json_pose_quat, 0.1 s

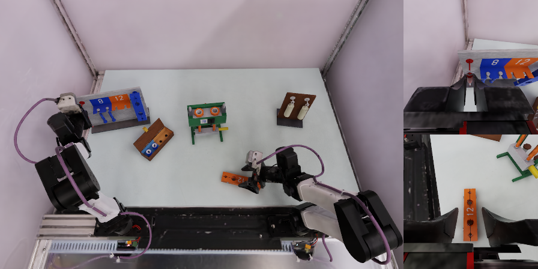R 174 -122 51, 23 88 -42, 97 -25 0, 62. L 396 494 160, 96 19 -20, 20 -98 -1, 14. Camera -179 16 960, 51 2 -86, 1 -100 -1
{"right": {"position": [0.174, -0.122, 0.051], "rotation": [0.328, -0.666, -0.518, -0.425], "gripper": 0.062}, "left": {"position": [0.396, 0.494, 0.160], "rotation": [0.065, -0.770, -0.074, -0.630], "gripper": 0.014}}

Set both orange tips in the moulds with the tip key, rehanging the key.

{"left": {"position": [0.399, 0.494, 0.156], "rotation": [0.066, -0.772, -0.078, -0.627], "gripper": 0.000}}
